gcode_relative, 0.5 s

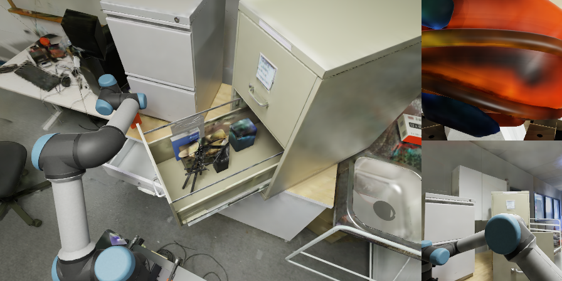R 628 455 91, 4 -2 -100, -34 -94 0, 52. Camera 24 -355 1105, 53 25 -81, 42 -91 -1

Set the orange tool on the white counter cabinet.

G91 G1 X-0.3 Y-0.4 Z-1.6 A0.0 B0.0 C0.0 S12.4
